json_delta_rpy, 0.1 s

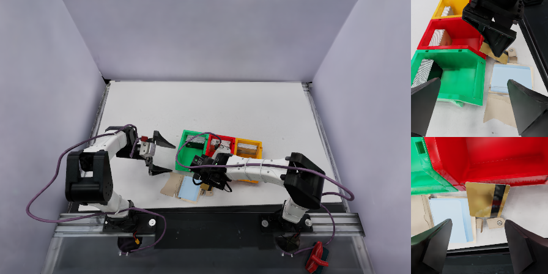R 163 1 68, 43 5 -90, -31 -93 -19, 69. L 216 146 156, -5 -99 -16, -99 7 -15, 90. Camera -169 17 957, 52 -1 -86, 0 -100 1

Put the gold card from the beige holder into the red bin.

{"right": {"position": {"x": -0.3, "y": 1.2, "z": -2.2}, "rotation": {"roll": -0.9, "pitch": -0.1, "yaw": -1.0}, "grip": 0.77}, "left": {"grip": 0.98}}
